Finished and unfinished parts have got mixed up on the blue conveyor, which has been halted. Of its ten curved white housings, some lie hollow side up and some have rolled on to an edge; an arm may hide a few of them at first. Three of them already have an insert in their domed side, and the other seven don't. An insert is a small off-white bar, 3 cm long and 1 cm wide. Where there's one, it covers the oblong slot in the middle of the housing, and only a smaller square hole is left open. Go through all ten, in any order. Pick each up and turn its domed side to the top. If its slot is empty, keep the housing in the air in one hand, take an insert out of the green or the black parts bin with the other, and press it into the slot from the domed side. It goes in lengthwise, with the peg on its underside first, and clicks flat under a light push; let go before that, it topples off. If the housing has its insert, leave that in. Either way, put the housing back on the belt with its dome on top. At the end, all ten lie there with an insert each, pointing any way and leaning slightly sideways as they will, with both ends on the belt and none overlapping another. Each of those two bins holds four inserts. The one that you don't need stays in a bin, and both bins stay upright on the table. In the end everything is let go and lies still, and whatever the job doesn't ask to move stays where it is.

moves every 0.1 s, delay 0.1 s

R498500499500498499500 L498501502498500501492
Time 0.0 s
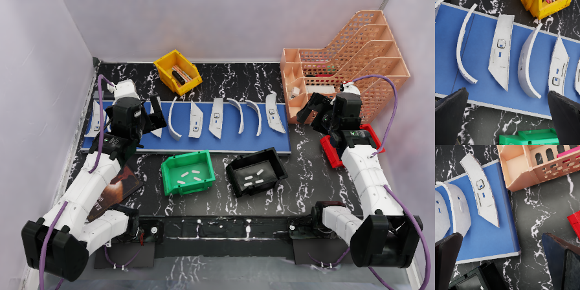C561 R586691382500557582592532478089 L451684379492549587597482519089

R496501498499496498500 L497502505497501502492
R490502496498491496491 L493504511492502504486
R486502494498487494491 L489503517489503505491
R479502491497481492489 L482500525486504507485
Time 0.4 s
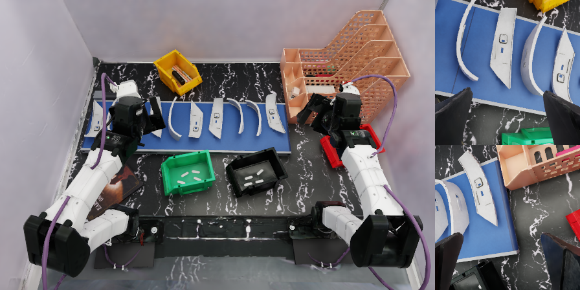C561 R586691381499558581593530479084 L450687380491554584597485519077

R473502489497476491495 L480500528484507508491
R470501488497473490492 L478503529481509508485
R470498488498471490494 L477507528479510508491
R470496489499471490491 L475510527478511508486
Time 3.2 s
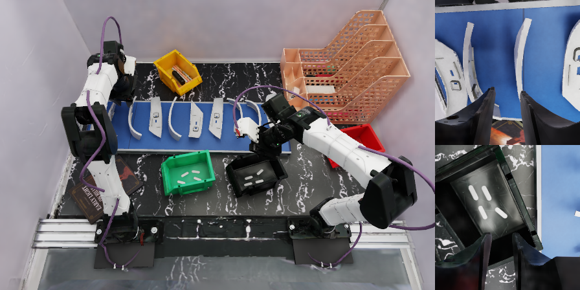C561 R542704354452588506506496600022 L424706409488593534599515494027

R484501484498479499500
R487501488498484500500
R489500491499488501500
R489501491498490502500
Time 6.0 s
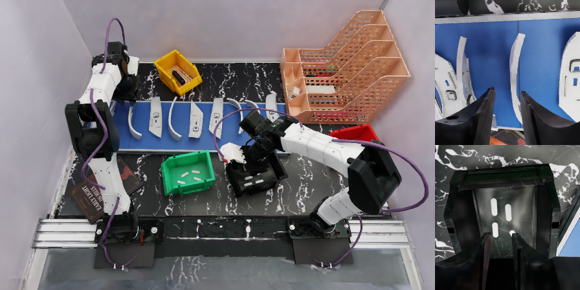C561 R535716345460591489474501597021 L426709412488593535599515494027

R499521511506504497500 L494527502
R499521510505504498500 L493530499
R500521509504503498500 L493530496497500502500
R500516509504504498500 L494526496
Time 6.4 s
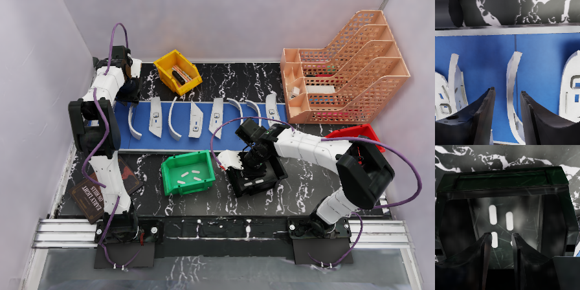C561 R535725345464593489473501596021 L426715415488592537599515494027

R499513510504503499500 L493521496
R500510509504503499500 L492518496
R501510508504503499500 L492517495
R501507507504503499500 L492517493497500501500
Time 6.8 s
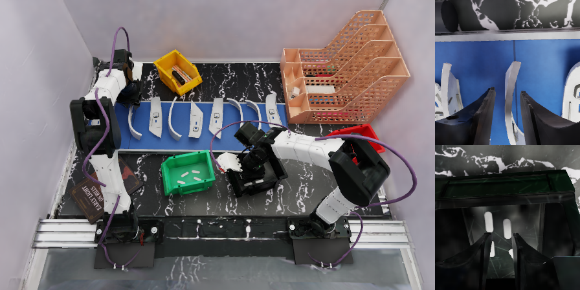C561 R535729345464593490474500596021 L426719416488592538599516494027

R501507507503503500500 L495517492497500500500
R499507506502502501500 L498517492497500499500
R500507505 L500516493497501499500
R500505505 L500514493497500500500
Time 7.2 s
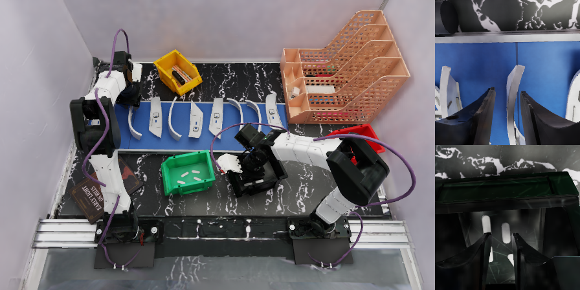C561 R535731346463592491474499596021 L425720416488592538599516494027

R500502505 L499513493497500500500
R500500505 L499513492496500500500
R501500505 L499513492496500500500
R501500504 L499513492496500500500
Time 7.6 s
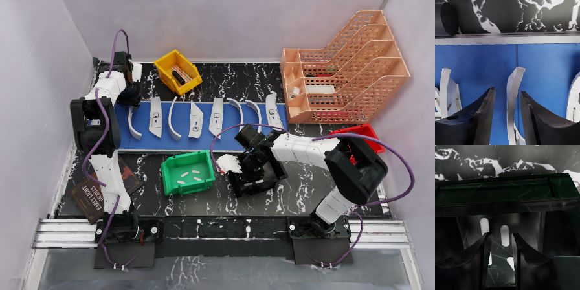C561 R535732346463592491474499596021 L425721416488591538599516494027

R501500504 L499511492497500500500
R501500503 L499507495
R501500503 L499502498
R501500502 L498498501
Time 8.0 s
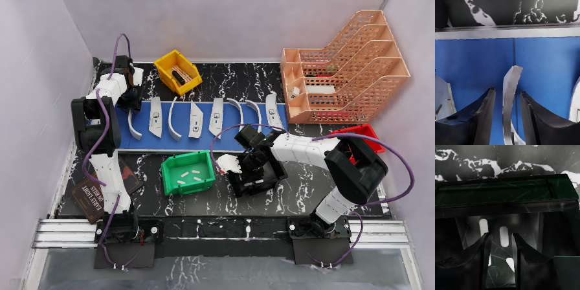C561 R534732346462592491474498596021 L426724414488593535599515493027

R501500502 L498498501
L499498500
L499498500
hold
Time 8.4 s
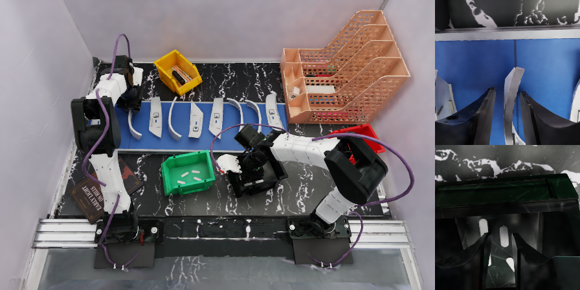C561 R534733346462592492474498597021 L425724414488593535599516494027

hold
hold
hold
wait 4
R499499501 L500498500500500500473
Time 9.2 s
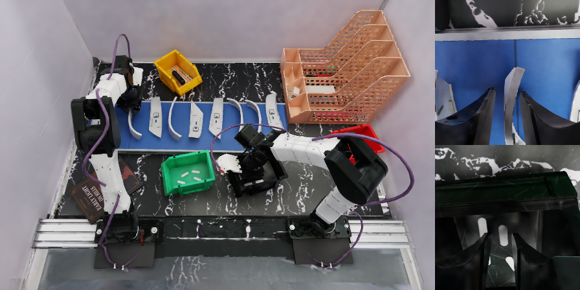C561 R535733346463593492475498597021 L425724414488593535599516493027

R499499503 L500498500500500500473
R499499503 L500498500500500500483
R499499503
R498497502
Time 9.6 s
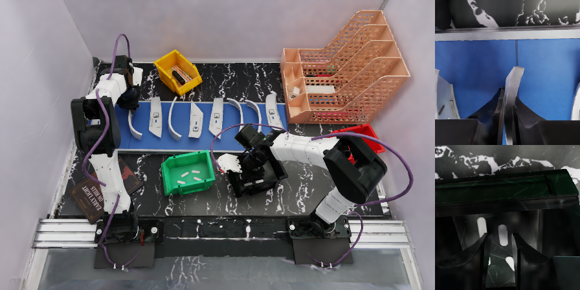C561 R535733347463593492475499597021 L425724414487593536599516494004

R497497502
R497497502 L501493500
R497497502 L501488500
R497499502 L501474500500501502497
R497500501 L501459501500501504497
R498503501 L505447503502504507497
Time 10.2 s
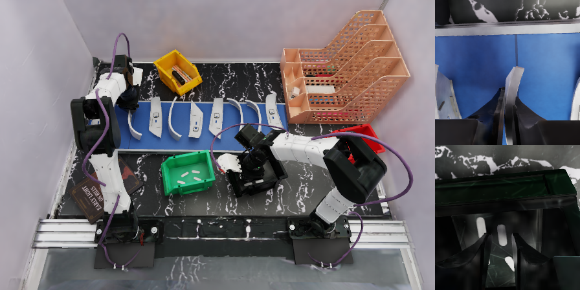C561 R535733347463593492475499597021 L425724413488593534599516493004

R498505501 L510442502503507509497
R498505501 L509452497502507509497
R499506500 L517454496503509513497
R500506499 L520455497504511516497
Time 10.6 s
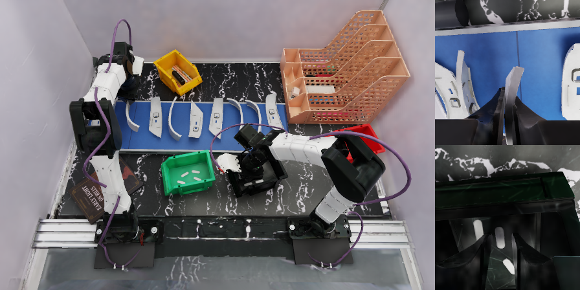C561 R534734347463593492475498597021 L426711415485592536597520489004

R500506499 L515464498504508514497
R502505497 L519464502507509514497
R502505497 L518465504509509515497
R502505497499499499494 L520467506511510519497
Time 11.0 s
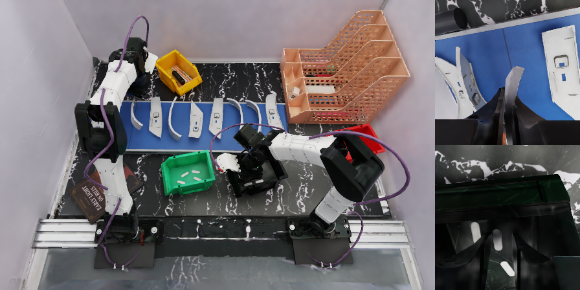C561 R534734348462592493475497597021 L435702414479589540592532478004

R502505497499499499494 L522469508513512522497
R502504497499499499492 L526476510514513523497
R503504498499499499495 L524481512515513524497
R503504498499499499494 L522483514516511524497
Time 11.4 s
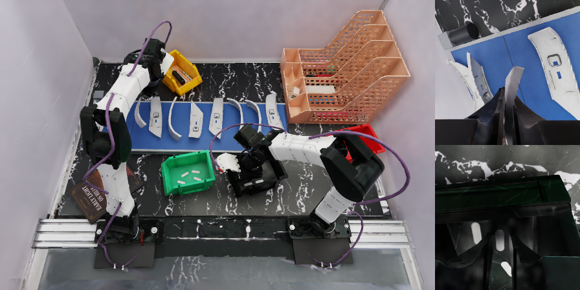C561 R534734348462592492475498597016 L442697414472583549583546469004

R503504498 L522483515518511524497
R503504498 L523480515520510524497
R503503498 L526478514521510524497
R503503498 L529475514522510524497
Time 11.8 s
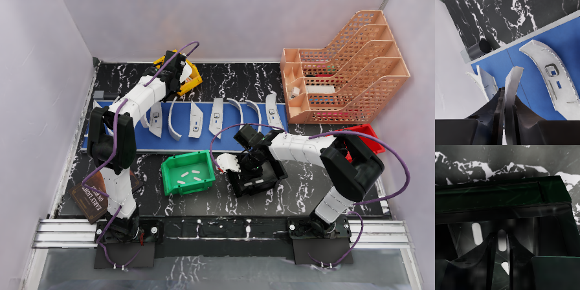C561 R534734347462592492475498597010 L452699416464569562563567462004

R503503498 L530473514522510523497
R503503498500499499490 L532473513522510522497
R503503498500499499490 L533473513522510522497
R502500498500499499492 L536475513522510521497
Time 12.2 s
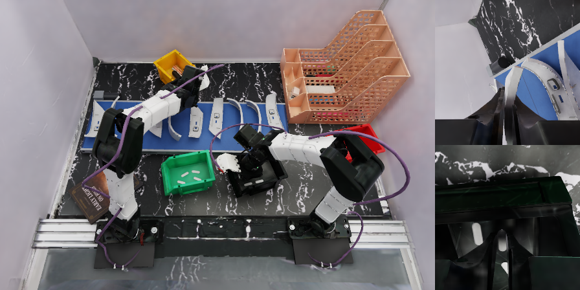C561 R534734347462592492475498597009 L462698418462552576540584463004

R502498499500500499492 L538480512521509522497
R501488499500500499492 L536486510519508520497
R500479499 L533494506517506519497
R499464499 L523497503513503515497
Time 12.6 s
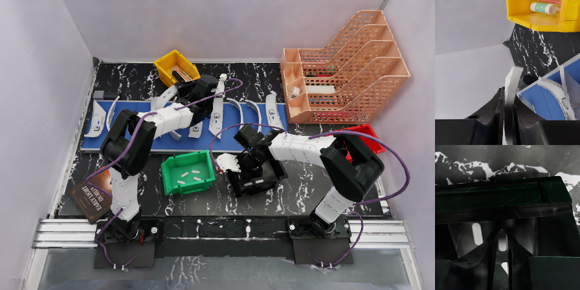C561 R534734347462592492475498597009 L474694420466532588518595473004

R498452500 L515494501511501510497
R496450503 L508492500510499505497
R497451500 L504494499507498502497
R501458497 L502499498505497501497
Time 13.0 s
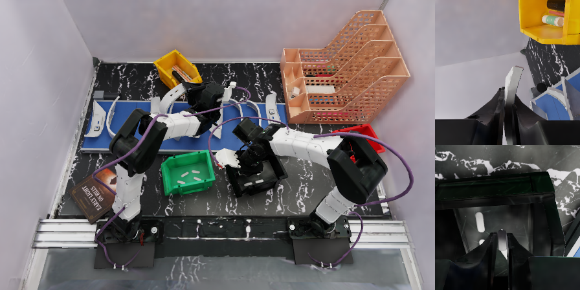C561 R533726348463593491475499597009 L480693421468521592506598480004

R502462496 L501503498503497501497
R501463497 L501505498502498501497
R500465498 L501506498
R499468498 L501507498
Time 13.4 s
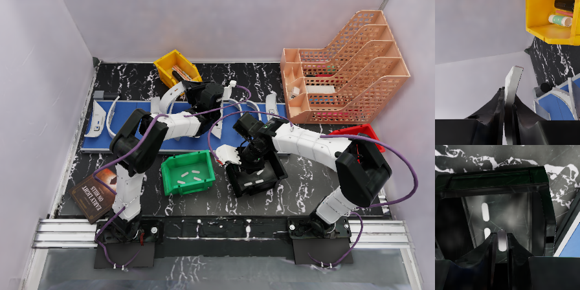C561 R534720348465593490475500597009 L480692421466518592505598483004

R499470498 L500505498
R499471498 L500502499
R498470499502500503492
R498469499502500503492
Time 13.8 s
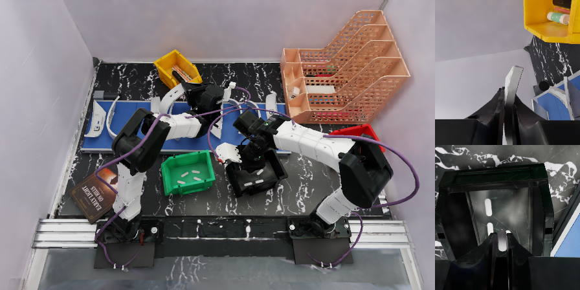C561 R534717347465593490475501597009 L479693421465517592505598483004

R497472500502500503492
R498475499502500503492
R498478499502500503492
R498479499503500503492
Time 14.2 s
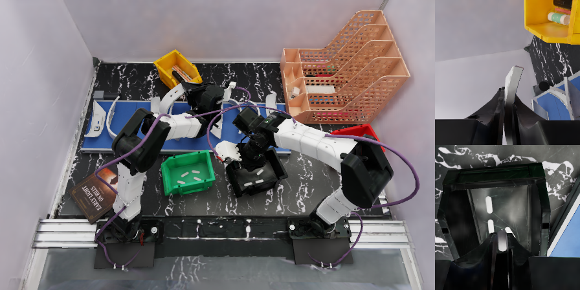C561 R534715347466593489475502597009 L480693421465517592505599484004

R497479500503500504492
R497479500503500504492
R497481500503500504492
R498488499
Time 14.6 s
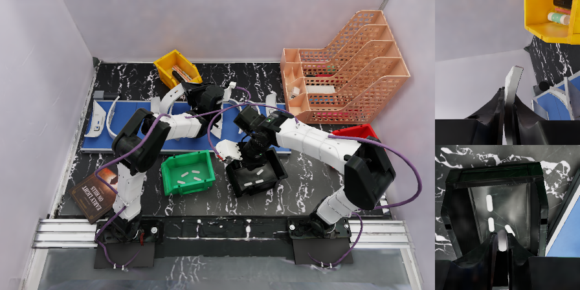C561 R534712348464593491475500597009 L480693421465517592505599484004

R500496498
R500502498
R499502499
R499502499
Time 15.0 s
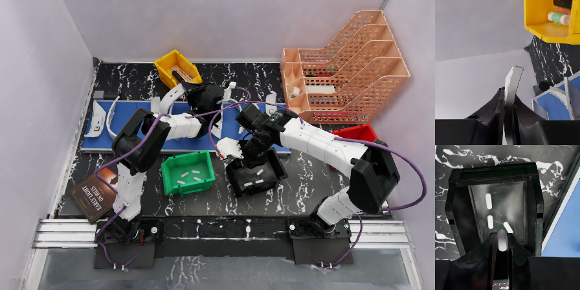C561 R534709347463592492475498597009 L480693421465517592505599484004

R499502499
R499502499
R499502499
R499502499
R499502500
R499502500
R499502500
R501497497 L505499496
R504492494501500501492 L510499491501502500497
R510480486502500502492 L519499481502504501497
R516469479504500504492 L526497472503506501497
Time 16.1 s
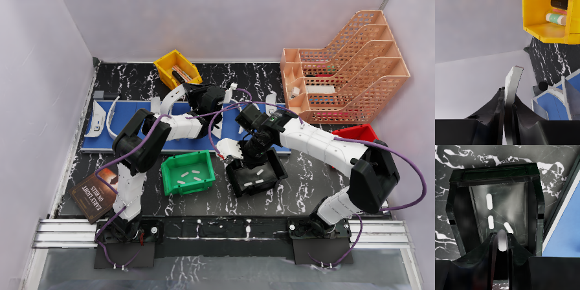C561 R534709347463592492474498597009 L481694419466518592504598482004

R517469478504500504492 L522491474504504500497
R522469476503500503492 L521483473506504499497
R526475474502501501492 L519477471508503497497
R529475472501501501492 L520476467509503497497
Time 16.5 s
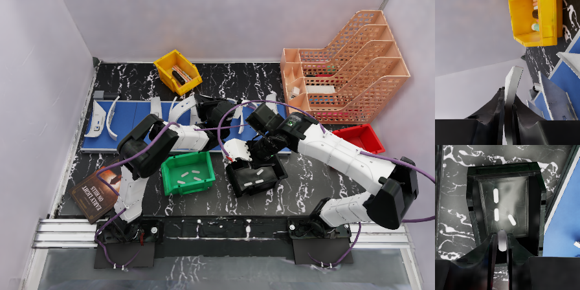C561 R537698342456590497473490596009 L491699411475519595497598480004

R524480477 L514477475508501497497
R523478480501502500492 L517479474508502497497
R522477484501503500492 L517480472507503498497
R521470485502504501492 L519481466507504498497
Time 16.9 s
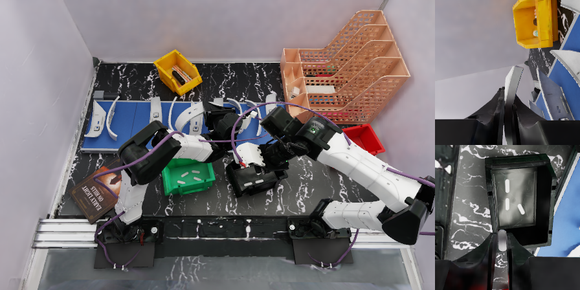C561 R543691336454589499474487596009 L499697402482516597495598483004

R517472489503504502492 L513481474507502498497
R513469496503505501492 L517480473507503497497
R510469502502507499492 L516481472507503497497
R508464507502508499492 L518482467507503497497
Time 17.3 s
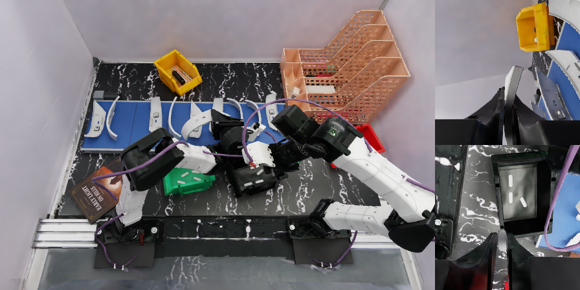C561 R546682332451587502476484596009 L506697392490513599492599486004

R508474507502507499492 L512483474506502497497
R507475510501509498492 L516482472506503497497
R505473514501510497492 L515483472505503497497
R501464519502512498492 L517484467505504497497
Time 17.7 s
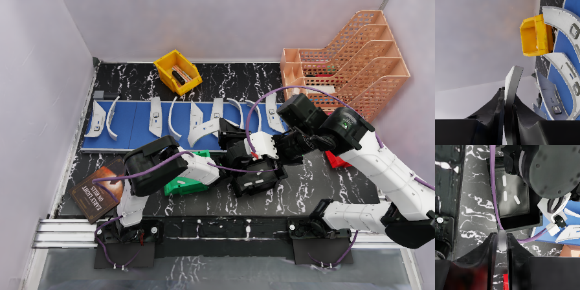C561 R545672334449586506479482596009 L514696383497510599490599490004

R502472516502510498492 L512485474505502497497
R503480513501509497492 L515485472505504497497
R503485511499509496492 L515486471505504497497
R499482514500510497492 L517488467504505498497
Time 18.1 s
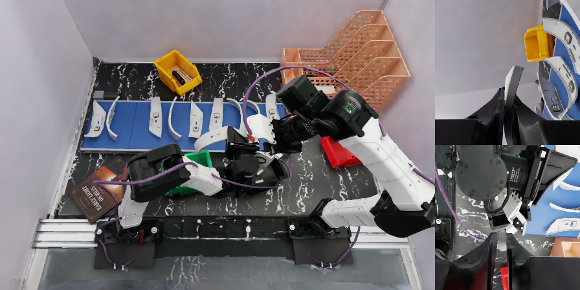C561 R543662338449585510485480597009 L520694373505507600489599494004

R500486512500509497492 L512491474503503498497
R495498511499507496492 L515492472503504499497
R490508510497506495492 L515494472503504499497
R483514512496505494492 L518495468503505500497
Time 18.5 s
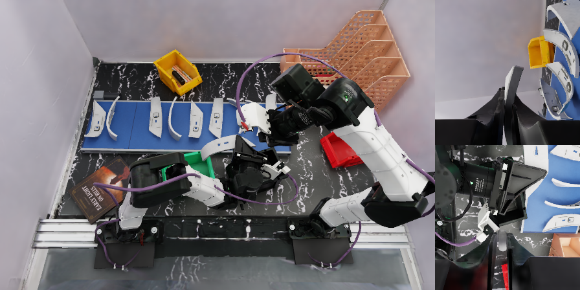C561 R540659341451586511490482598009 L527692364513504599488599497004

R485510510498504495492 L514497475503503500497
R482515507498502496492 L516499475502504501497
R479519505499502496492 L515499477502503501497
R474526503498501496492 L515497476502503500497
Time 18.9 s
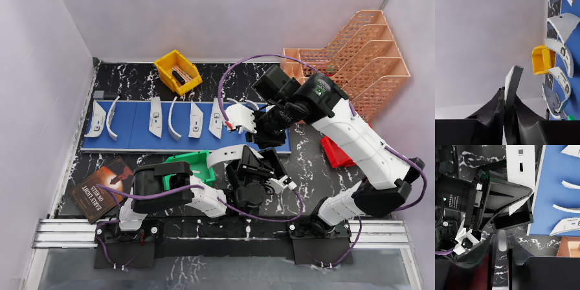C561 R535664342456590505490489599009 L532692354521503598486599500004

R476534504498501495492 L514496479502503499497
R482535505498502496492 L513495483502502498497
R487529506500503497492 L510494490502501497497
R490520506502503499492 L507494495501499497497
